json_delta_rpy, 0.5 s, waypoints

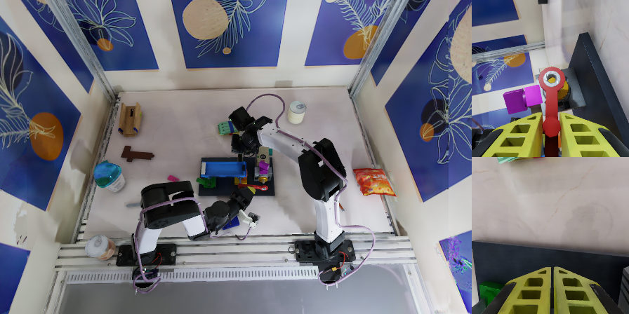R 373 -24 77, 27 24 -93, -2 -97 -26, 0. L 202 -64 69, 67 -72 -17, -1 22 -98, 13. Camera -169 -15 949, 51 1 -86, -2 -100 -2

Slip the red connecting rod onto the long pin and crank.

{"left": {"position": {"x": 7.7, "y": -0.2, "z": -2.2}, "rotation": {"roll": 0.7, "pitch": -0.2, "yaw": 0.4}, "grip": 0.00}}
